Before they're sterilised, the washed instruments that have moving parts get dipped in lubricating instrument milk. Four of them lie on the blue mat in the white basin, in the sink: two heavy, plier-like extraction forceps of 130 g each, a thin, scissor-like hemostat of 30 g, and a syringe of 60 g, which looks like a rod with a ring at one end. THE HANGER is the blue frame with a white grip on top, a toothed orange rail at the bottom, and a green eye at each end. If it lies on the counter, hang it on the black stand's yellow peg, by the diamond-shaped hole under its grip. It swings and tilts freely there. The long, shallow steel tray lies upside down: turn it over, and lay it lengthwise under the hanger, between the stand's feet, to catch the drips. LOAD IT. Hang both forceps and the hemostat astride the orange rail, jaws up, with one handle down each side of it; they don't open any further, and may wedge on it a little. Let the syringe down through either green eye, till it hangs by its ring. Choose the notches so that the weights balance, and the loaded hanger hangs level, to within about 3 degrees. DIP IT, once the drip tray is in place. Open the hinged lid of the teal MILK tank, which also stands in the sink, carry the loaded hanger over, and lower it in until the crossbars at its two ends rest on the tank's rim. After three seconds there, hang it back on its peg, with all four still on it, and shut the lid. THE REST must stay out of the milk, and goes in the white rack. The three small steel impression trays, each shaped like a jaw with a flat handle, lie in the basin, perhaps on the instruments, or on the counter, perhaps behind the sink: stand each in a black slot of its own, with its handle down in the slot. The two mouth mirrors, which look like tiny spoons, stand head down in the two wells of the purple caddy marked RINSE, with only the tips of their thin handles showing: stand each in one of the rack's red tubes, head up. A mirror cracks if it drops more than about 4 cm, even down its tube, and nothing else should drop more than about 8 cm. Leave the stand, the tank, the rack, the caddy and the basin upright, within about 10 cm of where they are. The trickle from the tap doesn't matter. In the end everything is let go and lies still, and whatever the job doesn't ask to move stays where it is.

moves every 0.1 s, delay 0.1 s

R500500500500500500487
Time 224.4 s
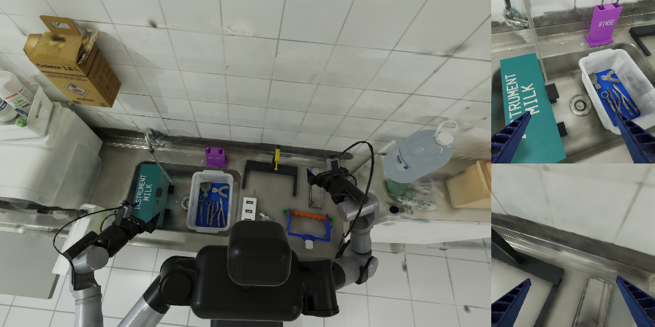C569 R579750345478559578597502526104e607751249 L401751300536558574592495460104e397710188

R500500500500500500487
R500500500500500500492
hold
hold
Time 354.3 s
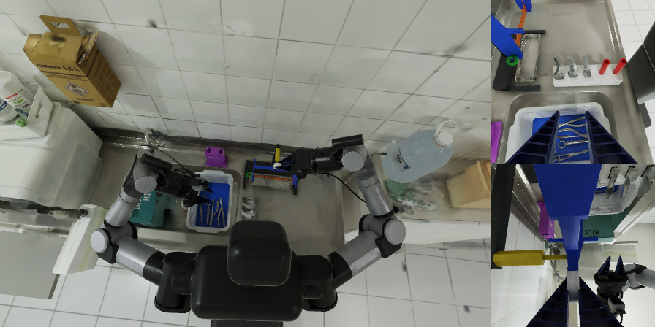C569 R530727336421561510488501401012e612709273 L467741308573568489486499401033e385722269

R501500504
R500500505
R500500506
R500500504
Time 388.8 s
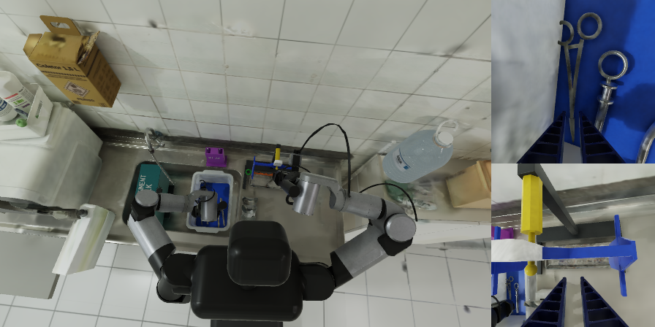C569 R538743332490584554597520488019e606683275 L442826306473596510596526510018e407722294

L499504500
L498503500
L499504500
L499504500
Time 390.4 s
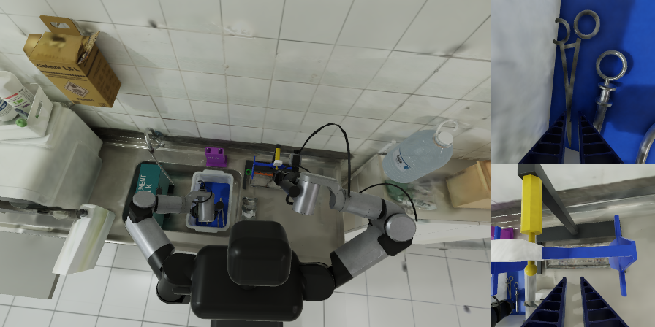C569 R538743332490584554597520488019e606683275 L442828307479597511597520509014e405722292

L505501499500500496500
L505501499500500496500
L505501499500501495500
L505501499500501495500
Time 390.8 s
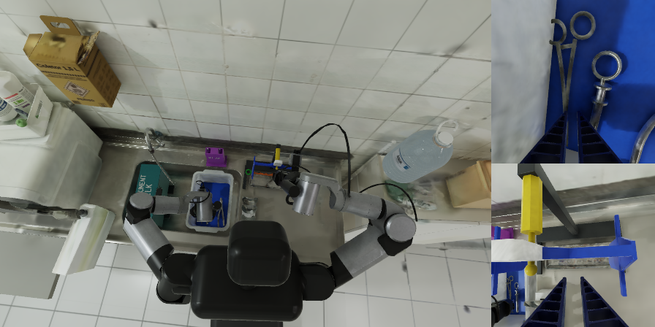C569 R538743332490584554597520488019e606683275 L444828307485598512599514509013e403722290

L502502499500500497500
L502503500500500498487
L501503500500500499487
L499502500
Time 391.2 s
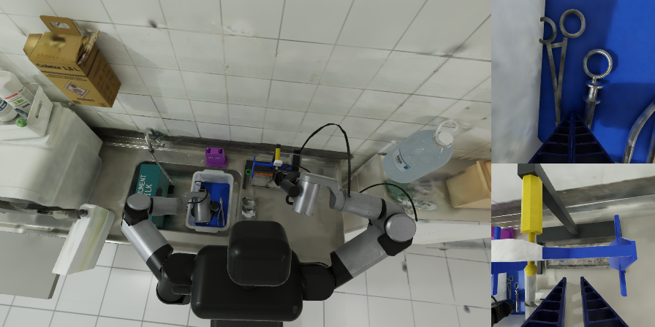C569 R538743332490584554597520488019e606683275 L445828307488599512599511508000e401721289

L498502500
L498502500
L498502500
L498502500
L498501499
L498500499
hold
L500500500
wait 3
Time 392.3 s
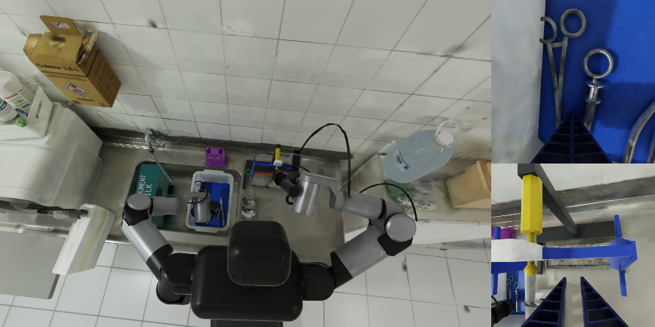C569 R538743332490584554597520488019e606683275 L445828307488599512599511509000e401721289

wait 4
L499499500500500500514
L499497500500500500508
L500496500500500500505
L501496500
L500496500
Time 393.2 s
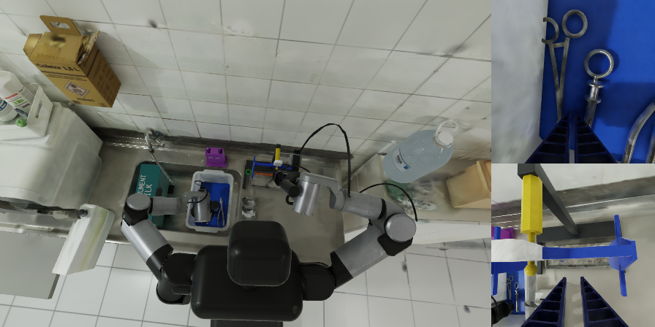C569 R538743332490584554597520488019e606683275 L445828307488599511599511509007e401721290

L499497500
L498498500500501502500
L497498500500501504500
L498498499500500504500
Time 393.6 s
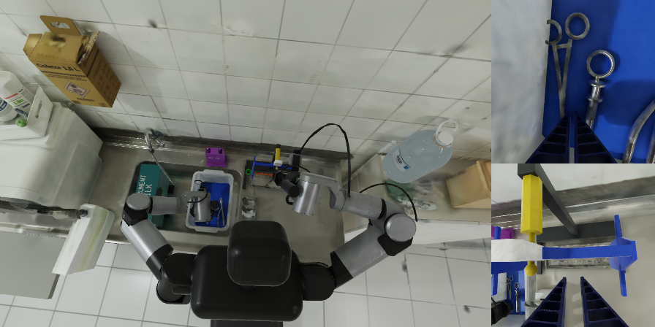C569 R538743332490584554597520488019e606683275 L444827307486598512599513509007e402721290

L496499500500500504500
L496499500499500504500
L497499500499500503500
L497500501500501503507
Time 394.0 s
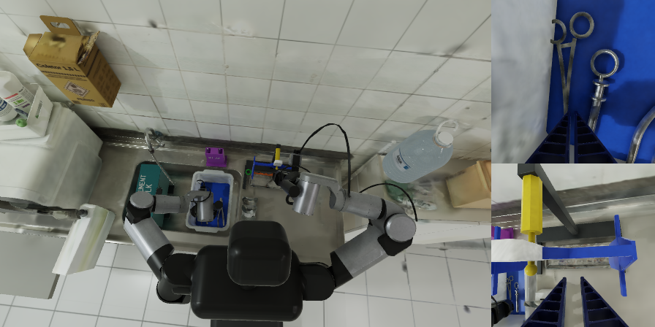C569 R538743332490584554597520488019e606683275 L443826307480597511598519509007e404721292

L496501500500500504507
L496501500500500504505
L496500501500500504500
L495500500500500504500
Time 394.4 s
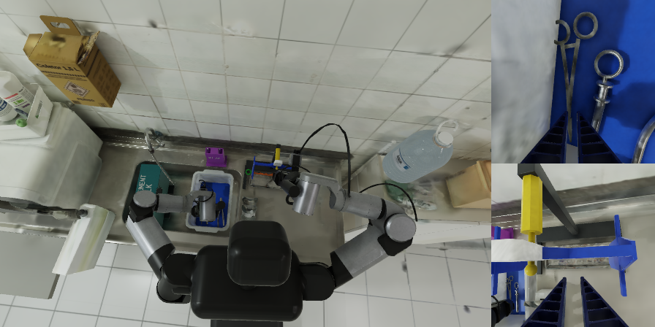C569 R538743332490584554597520488019e606683275 L442826307475596511597524508013e406722293

L497500500
L498501500
L498502501
L498503500
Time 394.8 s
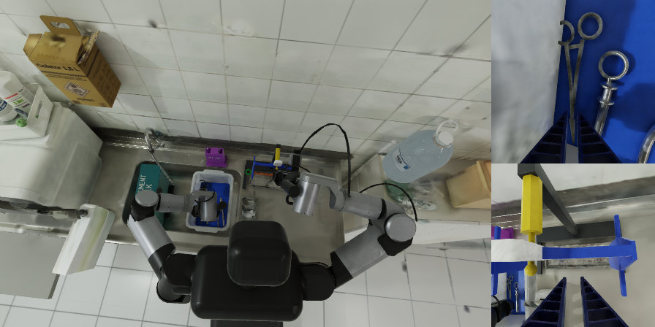C569 R538743332490584554597520488019e606683275 L441826307473596511596526509013e407723293

L499504500
L499504500
L498503500
L498503500
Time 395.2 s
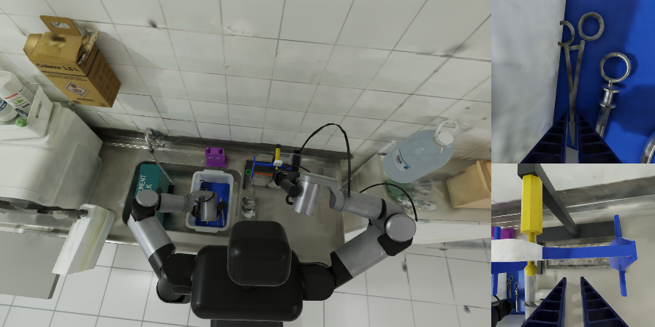C569 R538743332490584554597520488019e606683275 L441828307473596511596526509013e407723293

L498504500
L498504500
L500500500
hold
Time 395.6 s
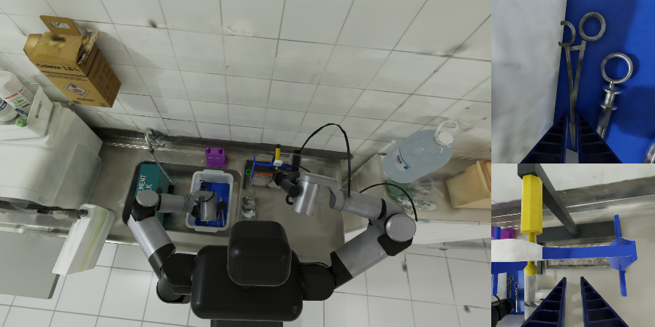C569 R538743332490584554597520488019e606683275 L441828307473596511596526509013e407723293

L500499500
L500499499
hold
L500500499500500500494
L499503499500500500494
L499504499
L499503499
L502503499500501498500
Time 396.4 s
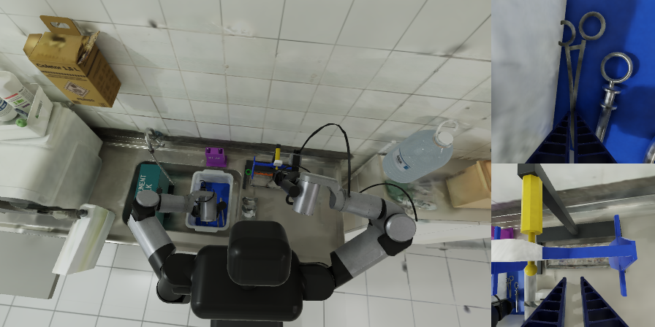C569 R538743332490584554597520488019e606683275 L441828307473596511596526509007e407723293

L504502499500501496500
L505501499500501495500
L507501499500501494500
L508500499500501494500
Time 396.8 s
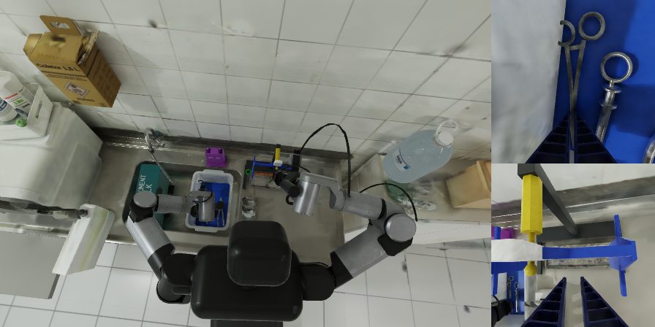C569 R538743332490584554597520488019e606683275 L441828307477597511597522508007e405722292

L508500499500501495500
L507501499500501495500
L505501499500500495500
L503501498
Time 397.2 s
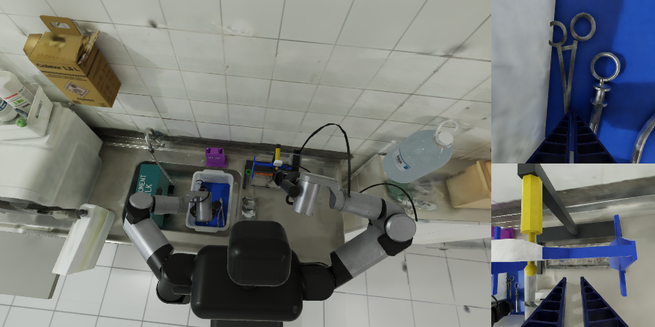C569 R538743332490584554597520488019e606683275 L444828307485598512599515508006e403721291

L502500499500501498500
L504502500500501497500
L503503500500500496500
L502504501500500496500
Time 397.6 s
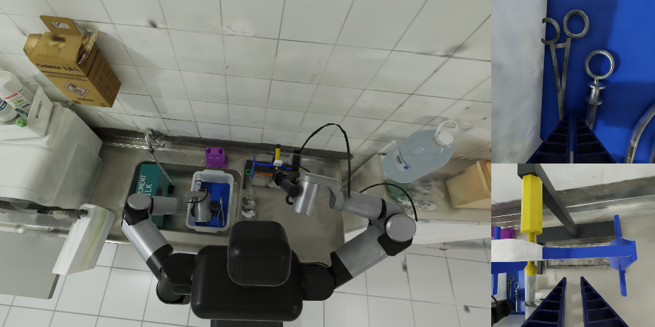C569 R538743332490584554597520488019e606683275 L445828307489599511599511507005e401721289

L503503501500501496500
L504501500501500496500
L503499500501500497496
L503498499
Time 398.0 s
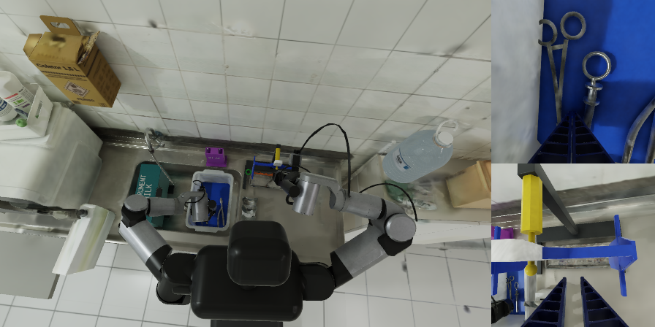C569 R538743332490584554597520488019e606683275 L446828307493599512600506507000e400721288

L501498499
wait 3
L500502500
L499503500
L499505500
L500500500
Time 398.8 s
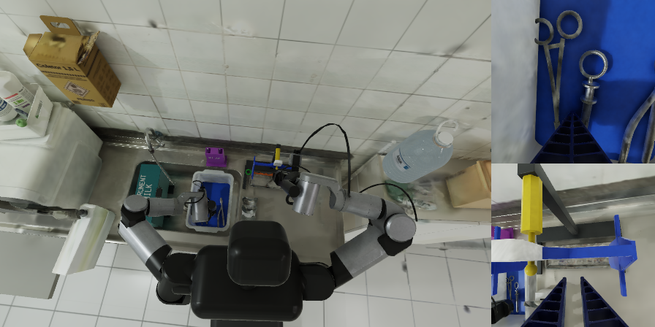C569 R538743332490584554597520488019e606683275 L446829307494599512600506507000e399720288

L500500500
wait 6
L500499500500500500514
L500498500500500500508
L500497500500500500505
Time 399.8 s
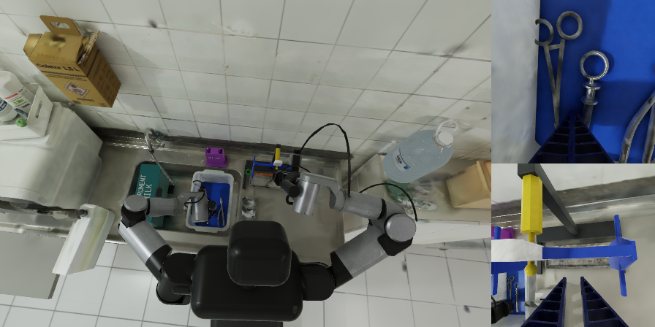C569 R538743332490584554597520488019e606683275 L446828307493599512600506507009e399720288

L500496500
L499496500
L500496500
L499497500500500503500
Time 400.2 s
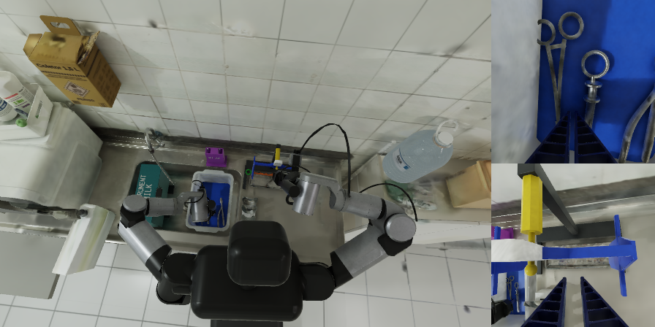C569 R538743332490584554597520488019e606683275 L446827307493599512600506507007e399720288

L497497500500500504500
L498498500500500504500
L496499499500499504500
L497499500499499504500
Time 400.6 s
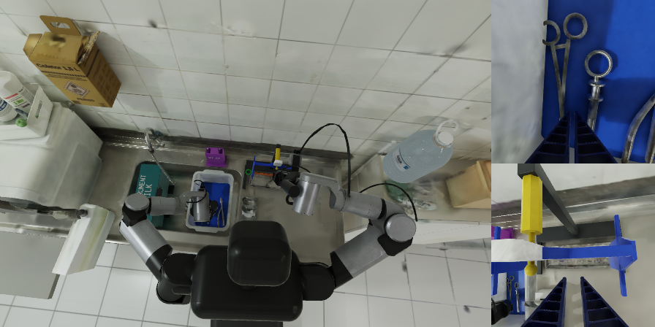C569 R538743332490584554597520488019e606683275 L445827307488599512599512507007e401720289

L496499500499499504500
L497499501500500504505
L496500500500500505505
L496500500500500505500
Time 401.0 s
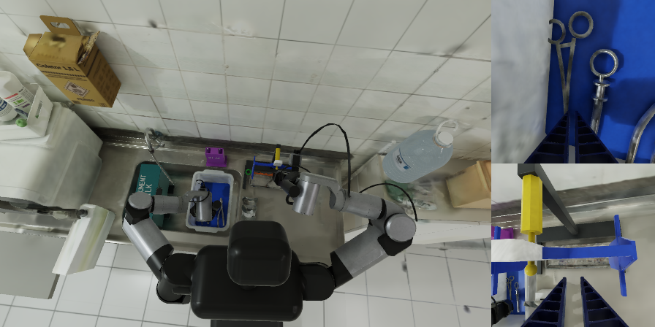C569 R538743332490584554597520488019e606683275 L443826307481598511598518507011e403721291

L496500500500499504500
L496500500500499504500
L497500501500499503500
L498501501
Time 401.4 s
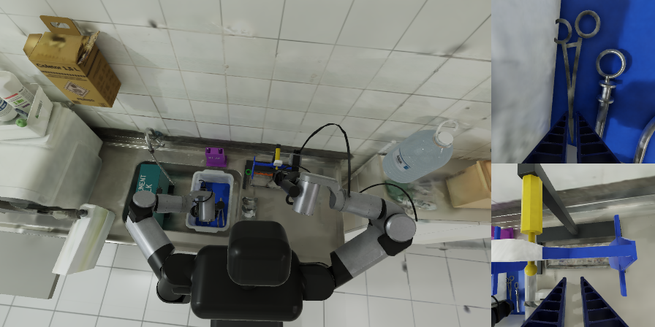C569 R538743332490584554597520488019e606683275 L442827307476597511597523507011e406722293

L498502501
L499503500
L499503500
L499503500
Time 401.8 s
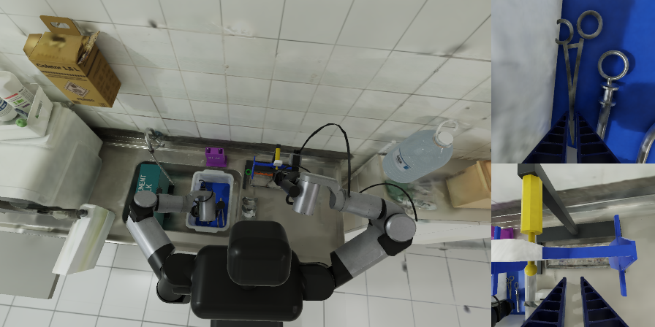C569 R538743332490584554597520488019e606683275 L442827307476597510597523508011e406722293

L499503500
L499503500
L499503501
L500500500
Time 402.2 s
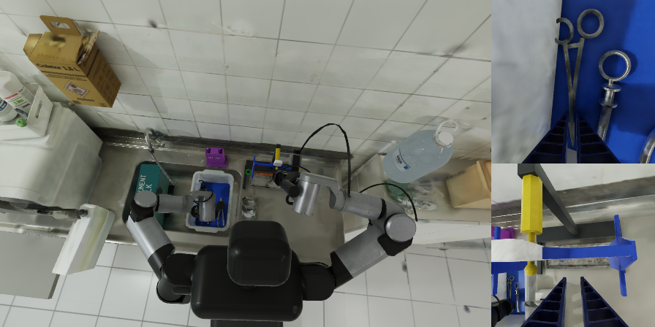C569 R538743332490584554597520488019e606683275 L441828307476596510597523508011e406723293

hold
hold
L500498500
L500497500
L500498500
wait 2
L502499501500500499500
L504500501500501497500
L504500501501501496500
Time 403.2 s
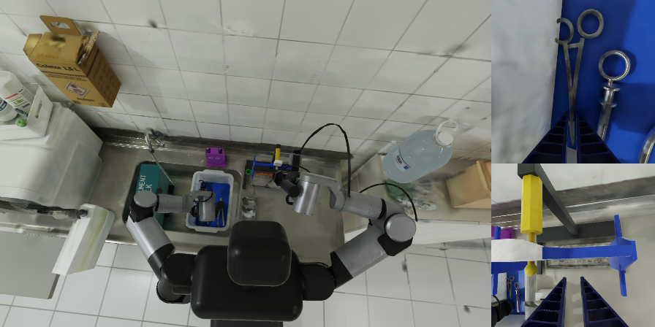C569 R538743332490584554597520488019e606683275 L442828307477597510597522508011e406722292

L503500500501500496500
L504500499500500496500
L504500500500500496500
L504500500500500496500
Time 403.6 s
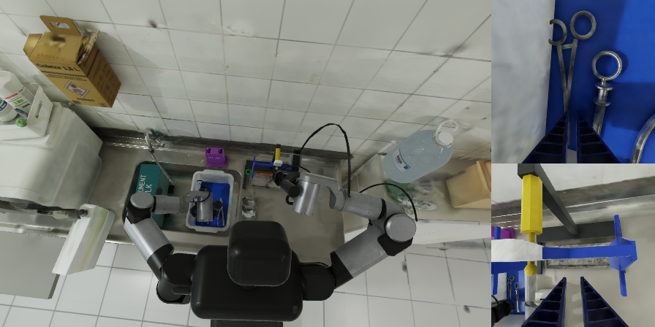C569 R538743332490584554597520488019e606683275 L444828307483598511598516508011e403721291

L503500500500501496500
L503500500500501496500
L503500500500500496500
L504500500500500496500
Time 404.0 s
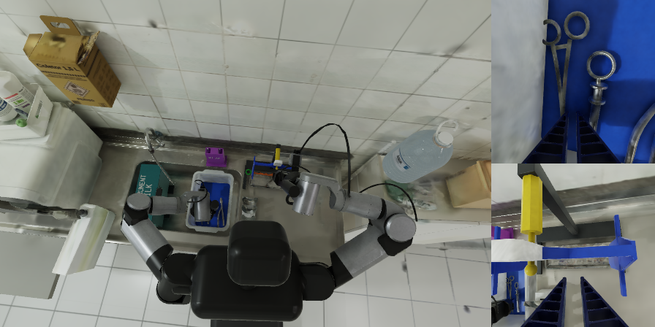C569 R538743332490584554597520488019e606683275 L445828307489599511599510507011e401721289

L504500499501500496500
L504500499501500496500
L503500499
hold
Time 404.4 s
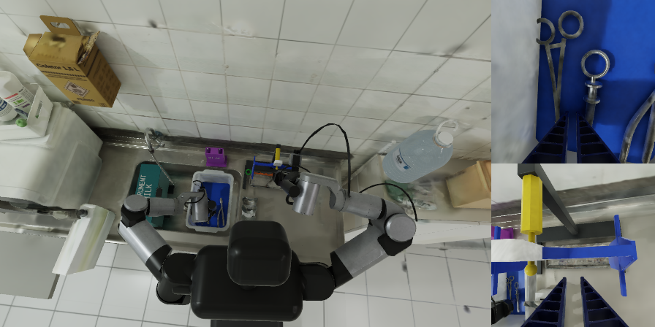C569 R538743332490584554597520488019e606683275 L446828307493599512600506507011e399720288

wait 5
L500499500
L499497500499501500500
L499497500499500501500
L499496502
